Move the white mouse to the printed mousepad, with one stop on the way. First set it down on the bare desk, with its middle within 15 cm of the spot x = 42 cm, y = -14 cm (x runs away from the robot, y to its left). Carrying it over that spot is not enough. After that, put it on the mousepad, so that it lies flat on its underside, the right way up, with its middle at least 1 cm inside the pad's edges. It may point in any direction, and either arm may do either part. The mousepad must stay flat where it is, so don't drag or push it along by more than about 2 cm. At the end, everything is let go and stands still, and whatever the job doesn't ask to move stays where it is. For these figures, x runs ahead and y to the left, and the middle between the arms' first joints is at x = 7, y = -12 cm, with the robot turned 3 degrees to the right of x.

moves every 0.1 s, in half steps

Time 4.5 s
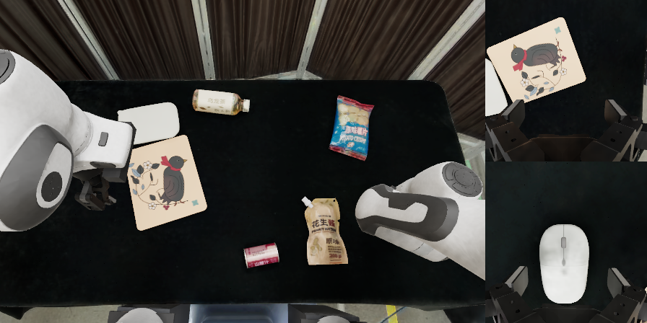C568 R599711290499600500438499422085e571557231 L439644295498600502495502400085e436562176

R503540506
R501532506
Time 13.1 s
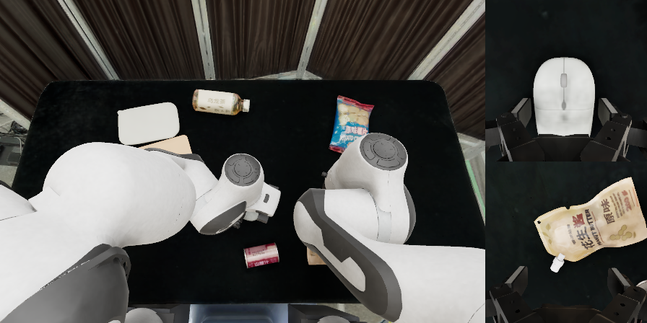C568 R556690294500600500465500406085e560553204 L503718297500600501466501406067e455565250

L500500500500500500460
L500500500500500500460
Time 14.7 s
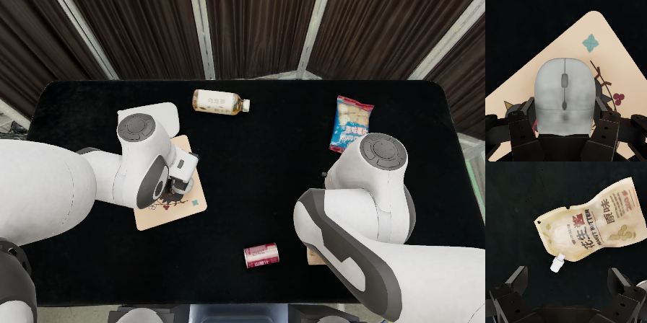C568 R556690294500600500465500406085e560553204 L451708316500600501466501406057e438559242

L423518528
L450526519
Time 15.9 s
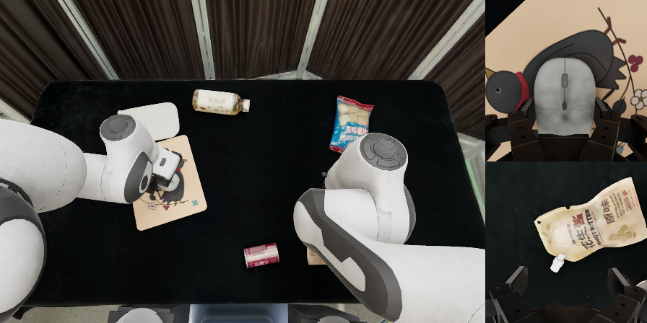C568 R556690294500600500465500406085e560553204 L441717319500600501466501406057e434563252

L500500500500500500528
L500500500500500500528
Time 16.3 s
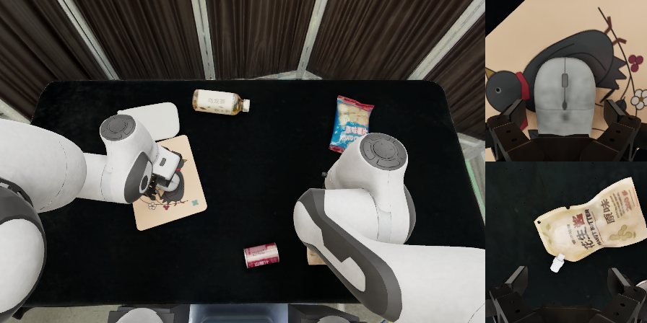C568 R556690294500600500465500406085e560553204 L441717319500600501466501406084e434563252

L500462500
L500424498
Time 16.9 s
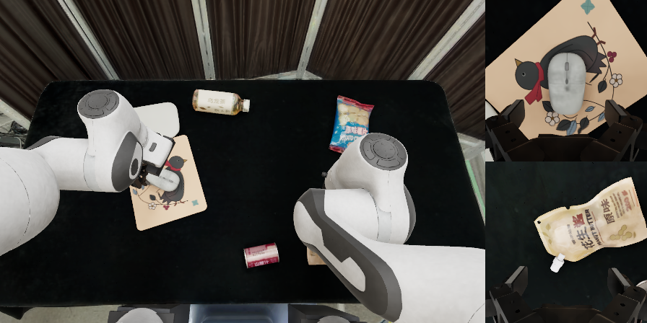C568 R556690294500600500465500406085e560553204 L440695320500600501466501406085e437555232

L502490496
L502506496
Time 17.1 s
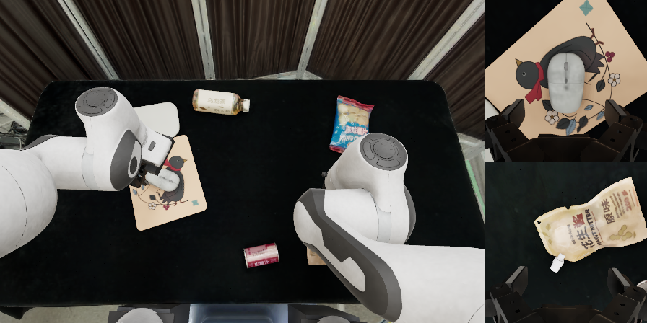C568 R556690294500600500465500406085e560553204 L441694320500600501466501406085e438555231

hold
hold
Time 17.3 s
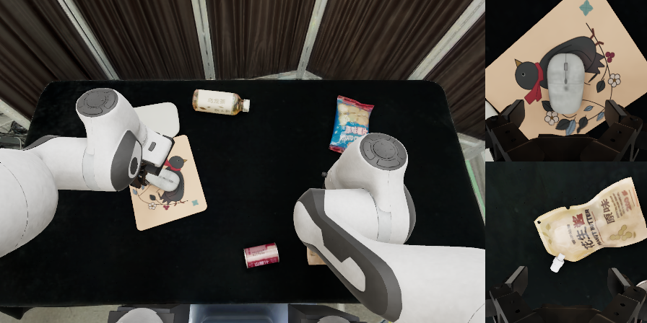C568 R556690294500600500465500406085e560553204 L441695319500600501466501406085e437555232

hold
hold
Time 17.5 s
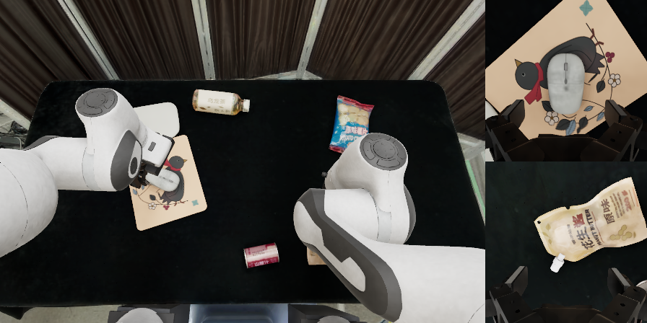C568 R556690294500600500465500406085e560553204 L441695319500600501466501406085e437555232

hold
hold
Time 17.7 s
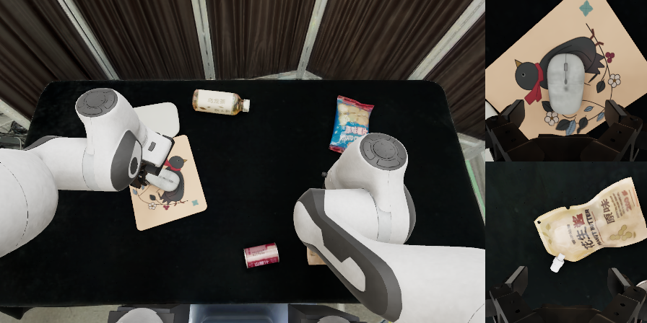C568 R556690294500600500465500406085e560553204 L441695319500600501466501406085e437555232

hold
hold
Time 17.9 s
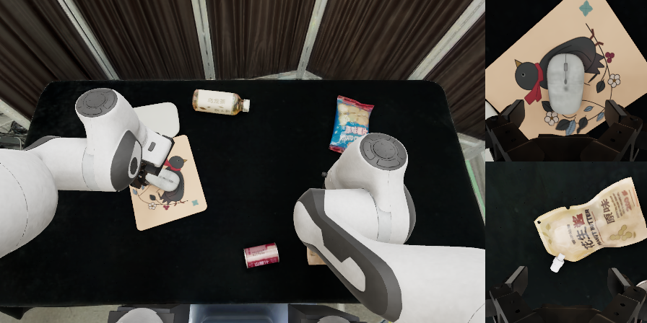C568 R556690294500600500465500406085e560553204 L441695319500600501466501406085e437555231

hold
hold
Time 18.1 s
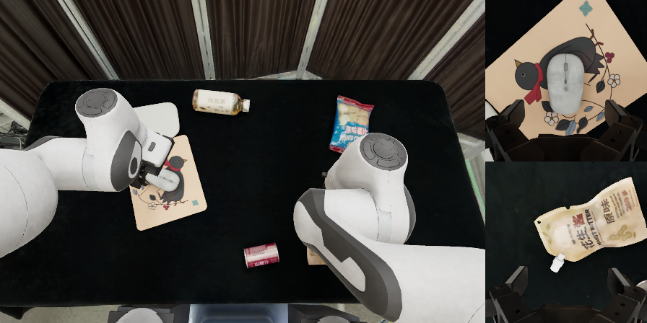C568 R556690294500600500465500406085e560553204 L441695319500600501466501406085e437555231

hold
hold
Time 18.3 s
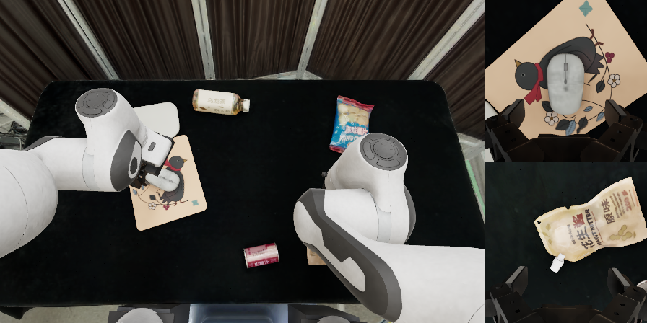C568 R556690294500600500465500406085e560553204 L441695319500600501466501406085e437555231

hold
hold
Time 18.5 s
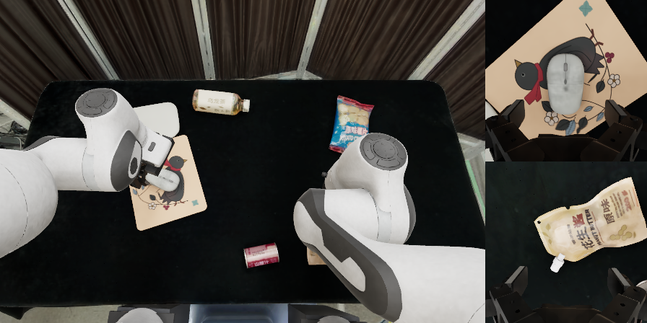C568 R556690294500600500465500406085e560553204 L441695319500600501466501406085e438555231

done
